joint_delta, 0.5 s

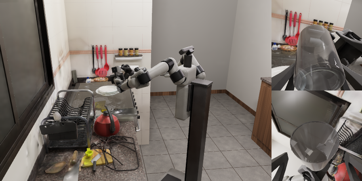R joints -44 19 -38 -80 111 35 -29, 595 113 300, 22 94 27, 44 15 -89, 88. L joints -53 71 -66 -102 91 -28 -38, 573 172 293, 61 -78 16, -79 -58 20, 60. Torso joints 694. Base. Camera -730 1657 870, 56 -75 -34, -80 -60 0

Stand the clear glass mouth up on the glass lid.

R492471498519496496508502 L500500500500500500500486
